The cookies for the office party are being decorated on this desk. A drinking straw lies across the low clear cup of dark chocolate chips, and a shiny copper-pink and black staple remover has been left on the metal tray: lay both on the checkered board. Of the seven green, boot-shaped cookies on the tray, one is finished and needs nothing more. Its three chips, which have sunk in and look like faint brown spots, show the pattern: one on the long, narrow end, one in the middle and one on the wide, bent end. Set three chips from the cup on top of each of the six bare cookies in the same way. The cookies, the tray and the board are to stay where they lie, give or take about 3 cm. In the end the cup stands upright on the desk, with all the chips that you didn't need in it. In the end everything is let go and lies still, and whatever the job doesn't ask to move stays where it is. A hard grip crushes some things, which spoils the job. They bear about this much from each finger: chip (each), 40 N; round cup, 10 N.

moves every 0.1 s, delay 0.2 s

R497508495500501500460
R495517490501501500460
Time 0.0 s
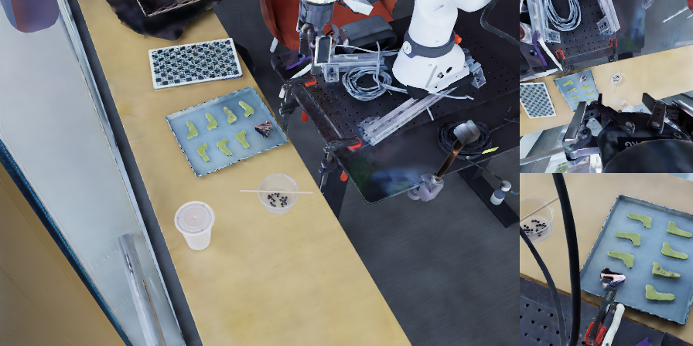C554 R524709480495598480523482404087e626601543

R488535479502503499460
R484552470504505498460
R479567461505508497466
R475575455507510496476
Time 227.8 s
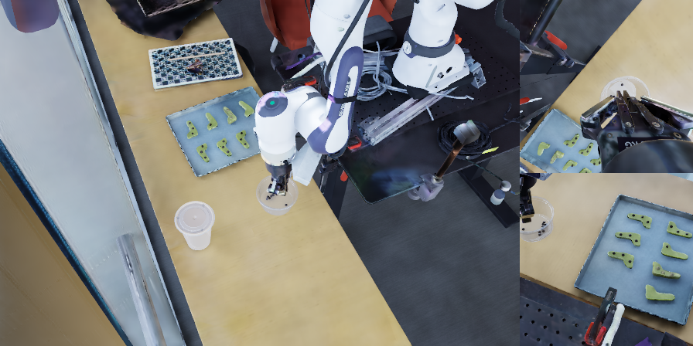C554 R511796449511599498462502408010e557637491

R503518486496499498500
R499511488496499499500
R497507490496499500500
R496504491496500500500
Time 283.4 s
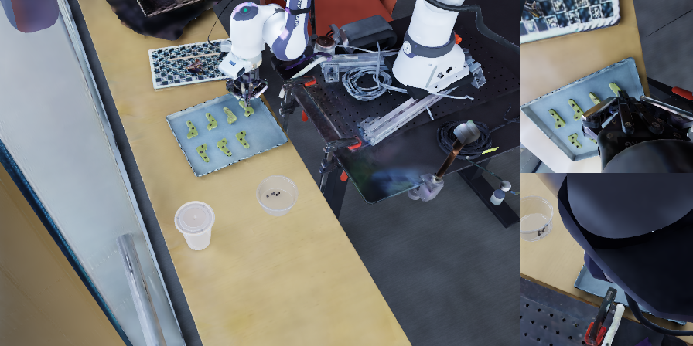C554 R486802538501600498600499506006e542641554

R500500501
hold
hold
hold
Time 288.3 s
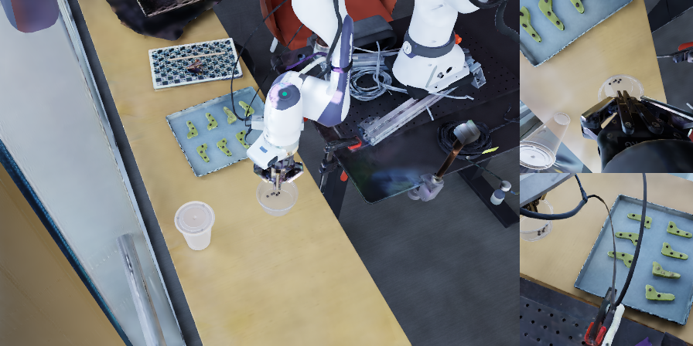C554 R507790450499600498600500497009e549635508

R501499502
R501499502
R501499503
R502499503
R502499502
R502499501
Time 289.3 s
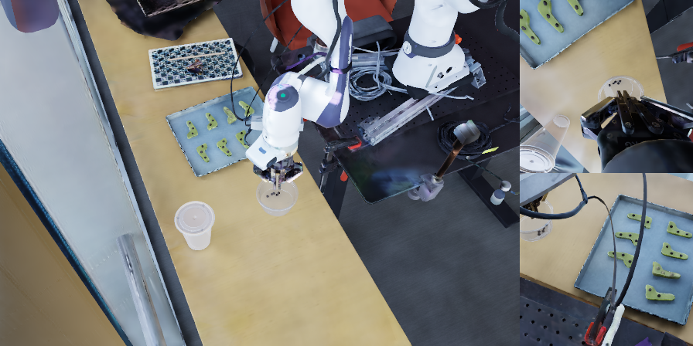C554 R507791451501600500600499496009e548635507

hold
hold
hold
R499506501505501500500
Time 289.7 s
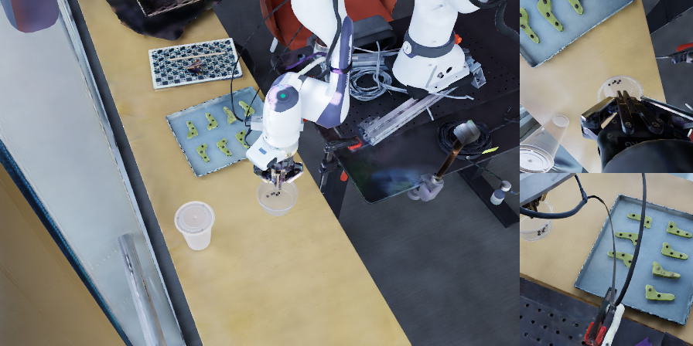C554 R507791451501600499600499497009e549635507

R499513501510501500500
R499520499509501500500
R498526496506501501500
R497531498502502501500
R496534503
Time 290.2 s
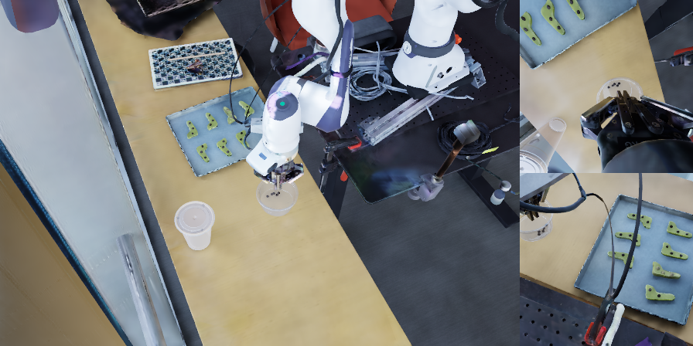C554 R508793451502600507600499499009e549637504

R495529505
R494523503
R495515499499502503500
R495510497499501503500
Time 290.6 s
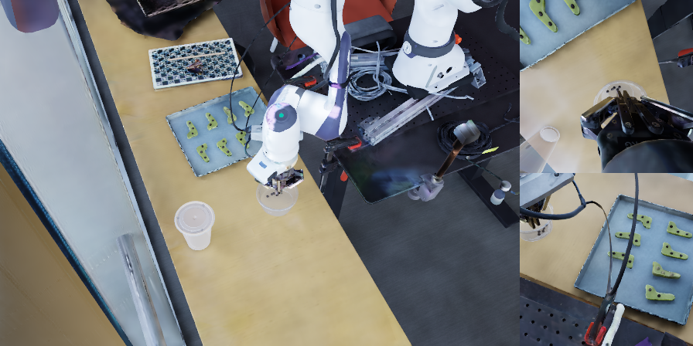C554 R508800453503600509600497498009e547641502

R495508496499501503500
R496507496498501503500
R496509498499501503500
R496510498499501503500
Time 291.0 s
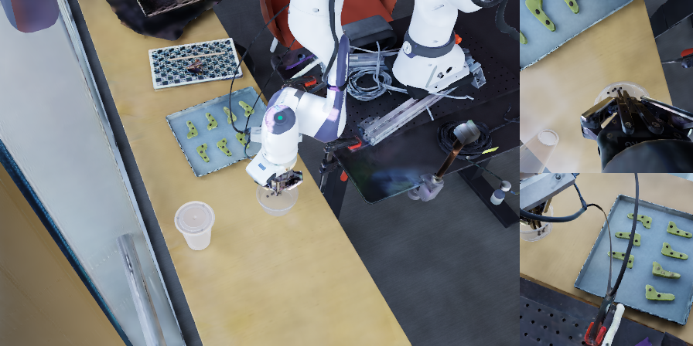C554 R508800453503600509600497498009e547642501

R497511498
R497510498
R497508498
R497507498
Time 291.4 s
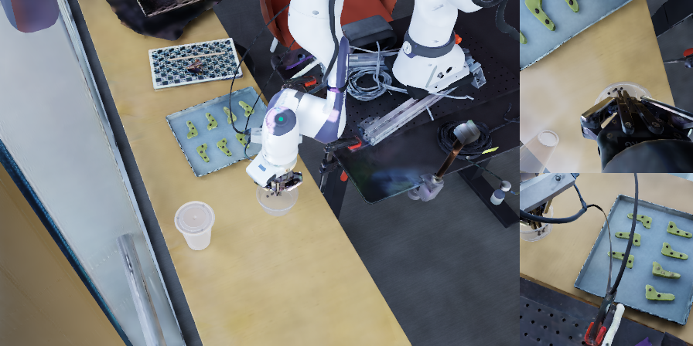C554 R508802453502600510600498498009e546643501

R497506498
R497505498
R498506498
R499507499
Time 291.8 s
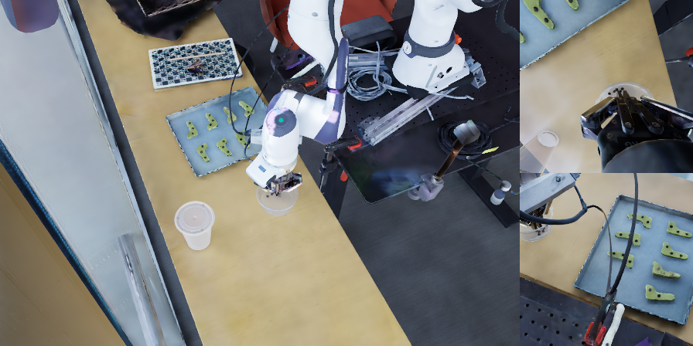C554 R507803452501600509600499497009e546644500

R500506499
R500505499
R500504499
R499503500
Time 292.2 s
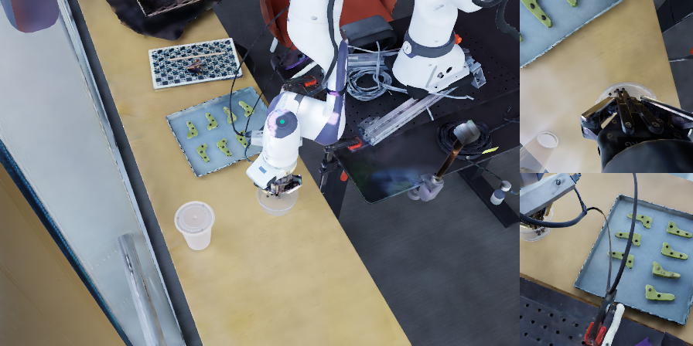C554 R507804452501600509600499497009e546645500

R499502500
hold
R499502500499500500491
R500502500499500500491
R500502500500500500493
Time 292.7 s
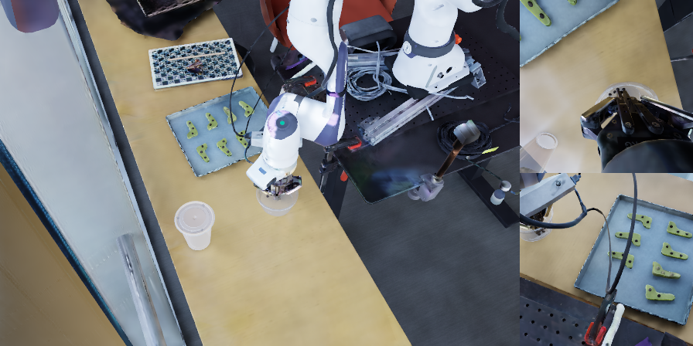C554 R507805452501600508600500497007e546646499

R501502501500500500494
R501501501500500500494
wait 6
R501500501
hold
hold
hold
hold
hold
R502493500
R504486500
R503471499
R503457498
R499438513
R495423530
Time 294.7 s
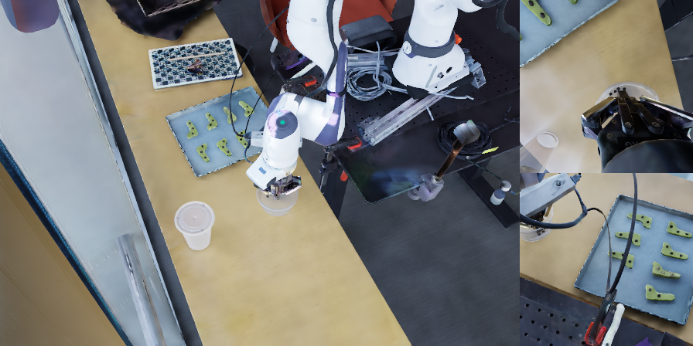C554 R507804451500600507600500497006e546643501

R489435562501510498494
R484451587501518498494
R484470602500530498494
R484483604498538499494
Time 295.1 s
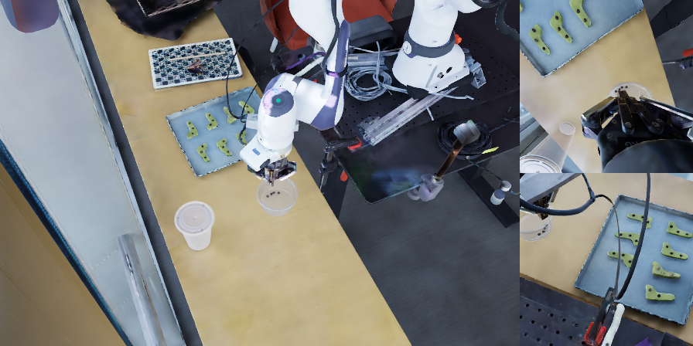C554 R500789461499600506599502488006e548635509

R484489597497544500494
R483490590496548501494
R482488587496549502494
R480487586496549502494
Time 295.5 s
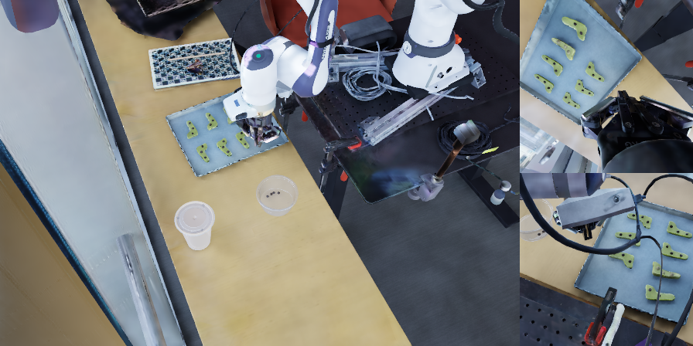C554 R493789494501600505586501449006e548630522

R479488588497545502494
R478490589497541501494
R480502578497528501494
R480515567497517501494
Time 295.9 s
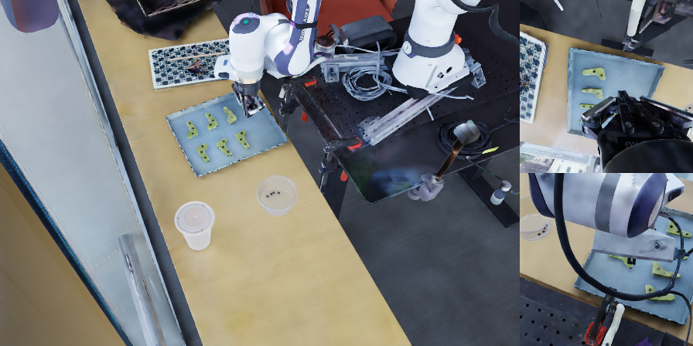C554 R485789523500600502552502415006e546630533

R485526540498508500494
R489533518498503499494
R492528501
R492520493
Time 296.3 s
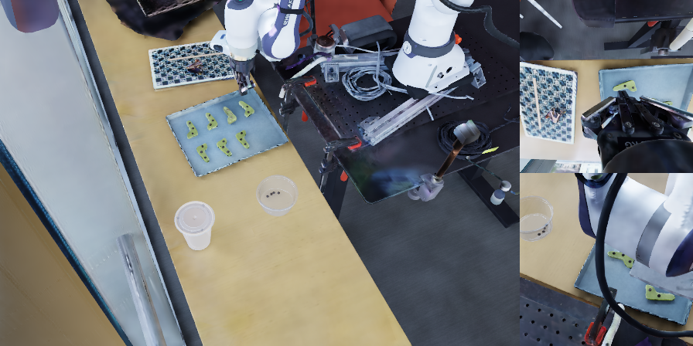C554 R482795542500600502538502408006e544634542

R492509494
R492500495
R493496496
R495494497
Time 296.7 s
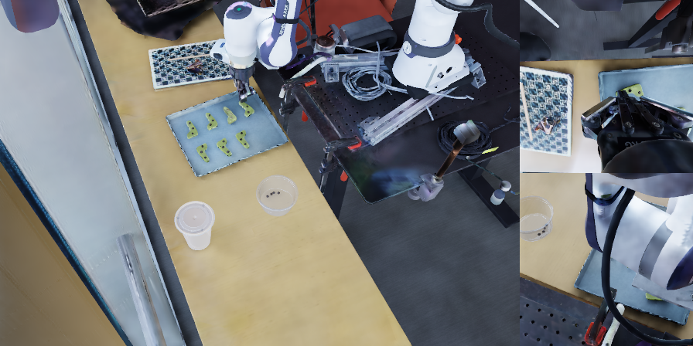C554 R481801541500600501538501408006e540640543

R496495496
R497497496
R498498496
R499500497
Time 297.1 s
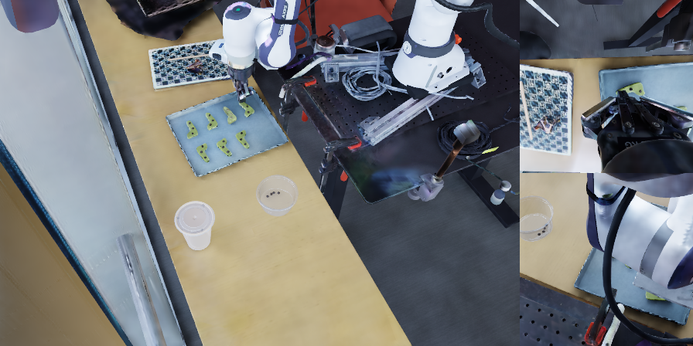C554 R480801541500600501538501408006e540640543

R500501498
hold
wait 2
R499501499
R500503499
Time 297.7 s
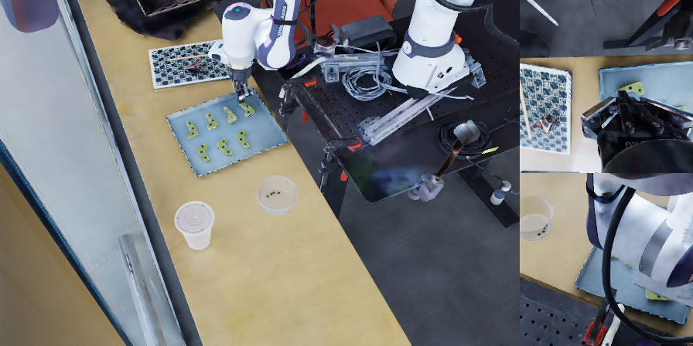C554 R480801540500600500539500408006e540640542

R500504499
R501505499
R500503498
R500502498
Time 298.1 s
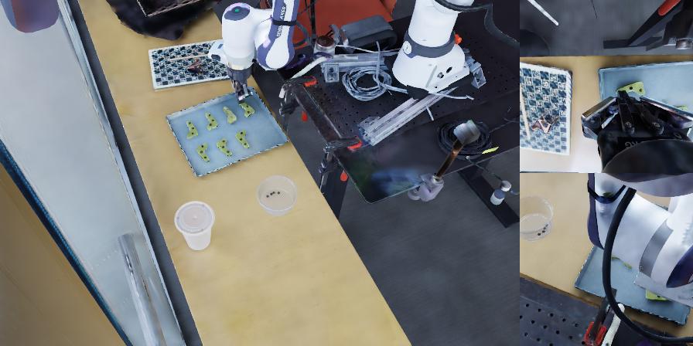C554 R480802540500600500539500408006e539641543

hold
hold
hold
hold
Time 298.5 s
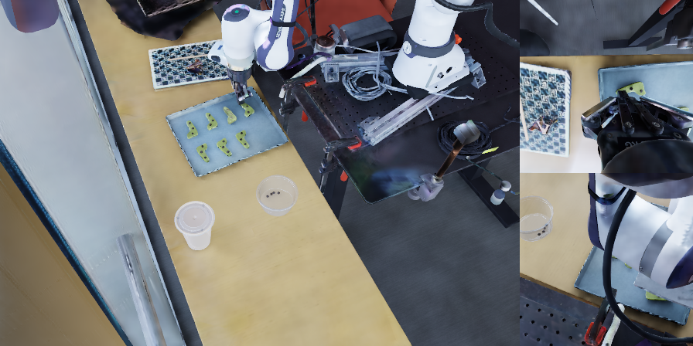C554 R480803540500600500539500408006e539642542

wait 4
R501500501500500500514
R501500501500500500509
R501500501500500500508
hold
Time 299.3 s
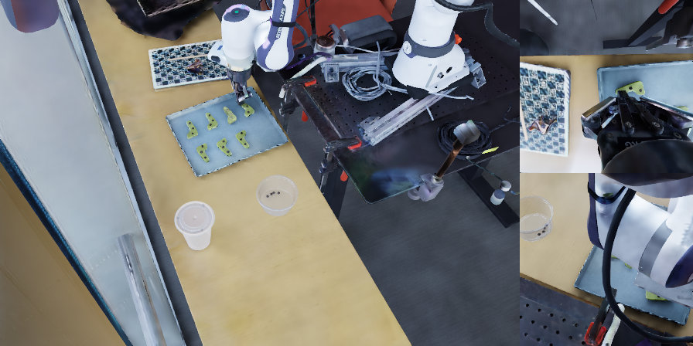C554 R480803540500600500539500408016e539642542

R502493501
R503486501
R502478501
R502469500
R501452496500500500540
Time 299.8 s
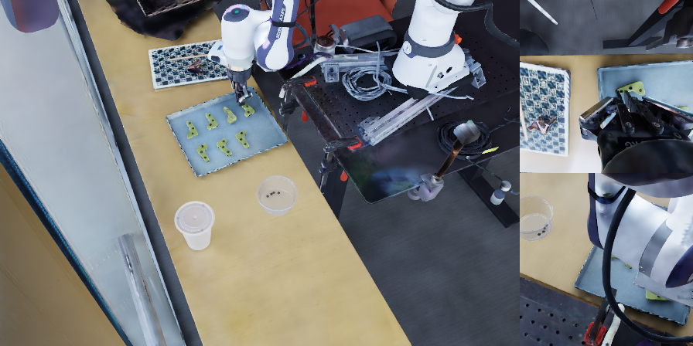C554 R479802540500600500539500408014e540640542

R501438492500500500540
R497427481500500499540
R493421471500500499533
R489422461500500499524
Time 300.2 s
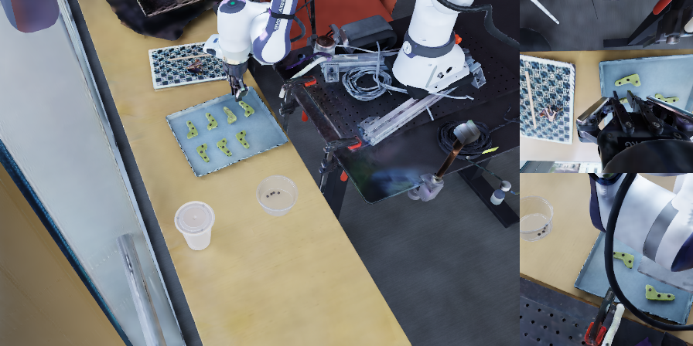C554 R476791537500600500539500408036e544634541

R487426456500500500514
R485434456
R483440458
R484450465501503500500
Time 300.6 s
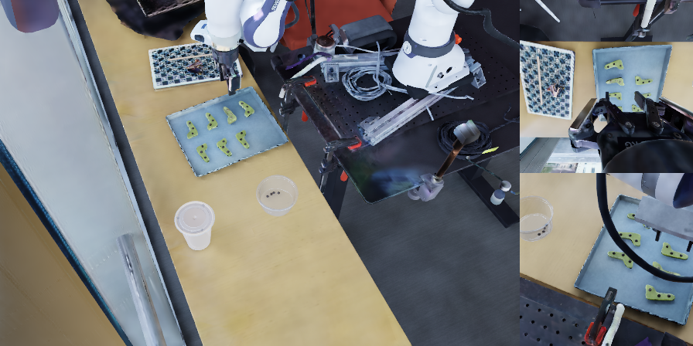C554 R470769524500600499541499409060e552623538

R486458472501503500500
R490470482501503500500
R493478489502503500500
R497487496502504500500
